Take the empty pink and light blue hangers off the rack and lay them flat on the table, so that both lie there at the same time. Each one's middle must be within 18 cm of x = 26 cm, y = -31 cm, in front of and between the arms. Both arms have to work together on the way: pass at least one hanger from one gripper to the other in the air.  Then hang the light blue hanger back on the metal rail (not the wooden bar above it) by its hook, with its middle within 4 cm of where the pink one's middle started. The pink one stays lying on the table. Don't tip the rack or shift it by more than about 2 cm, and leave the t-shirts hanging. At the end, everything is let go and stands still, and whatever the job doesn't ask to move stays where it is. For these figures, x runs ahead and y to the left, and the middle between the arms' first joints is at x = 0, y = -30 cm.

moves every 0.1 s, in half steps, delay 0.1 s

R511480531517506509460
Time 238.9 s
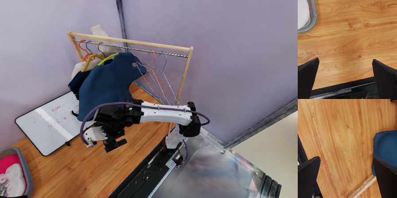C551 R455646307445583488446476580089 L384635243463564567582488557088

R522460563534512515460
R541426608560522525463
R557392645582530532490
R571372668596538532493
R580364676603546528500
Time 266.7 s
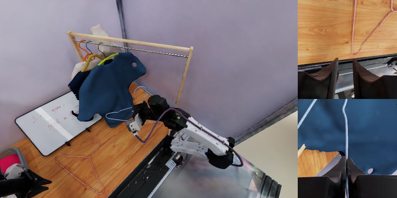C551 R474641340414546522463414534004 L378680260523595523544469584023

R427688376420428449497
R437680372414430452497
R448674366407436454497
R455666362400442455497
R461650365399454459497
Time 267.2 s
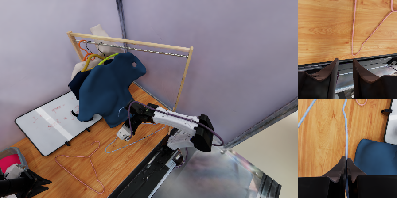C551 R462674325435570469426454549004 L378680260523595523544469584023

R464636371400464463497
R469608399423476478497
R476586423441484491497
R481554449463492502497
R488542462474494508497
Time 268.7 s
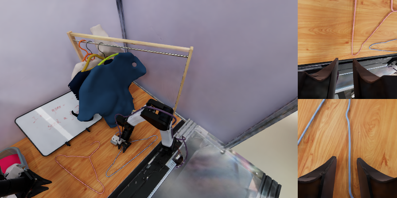C551 R455707307459553426412497547036 L378680260523595523544469584023

R520458514494498497500
R521440530
R515430536
R515426533501498507500
R514442517501496507500
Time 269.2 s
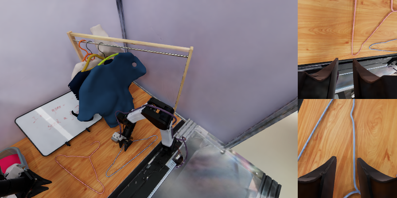C551 R458703309460552424412502547036 L378680260523595523544469584023

R510458507500496506500
R506470503501496504500
R500474506503498506500
R496474507504498507500
R493474510504498507500
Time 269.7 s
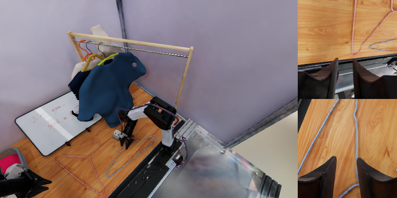C551 R460699310462551423412504546036 L378680260523595523544469584023

R494476508504500507500
R496484507503500506500
R501494501
hold
hold
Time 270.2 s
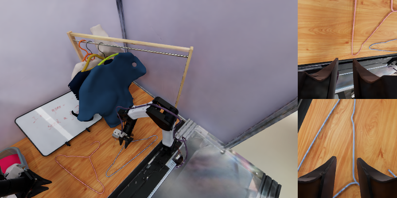C551 R459696311461551423411499545036 L378680260523595523544469584023

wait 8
R490520498501502501500
R482536498
R473560495504506501500
R470582493503506500500
R480576488
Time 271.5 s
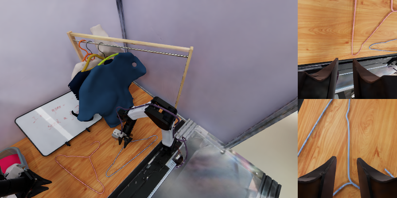C551 R457701311458551425412498547036 L378680260523595523544469584023

R483560494
R489536500
R493522498
R500518494
R506518492
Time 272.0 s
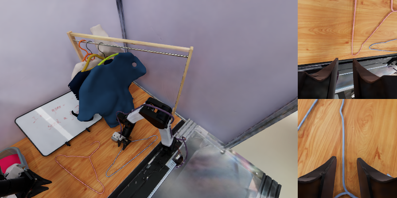C551 R454706311456551426413495548036 L378680260523595523544469584023

R509518492
R510518490500500494500
R509516492500500494500
R506512497
R501506501
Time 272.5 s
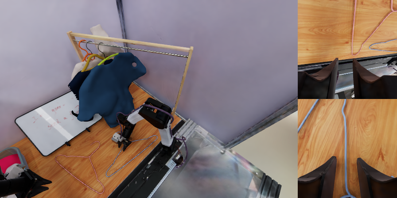C551 R454708310457551425412496548036 L378680260523595523544469584023

R500504503
R501502504
hold
hold
hold
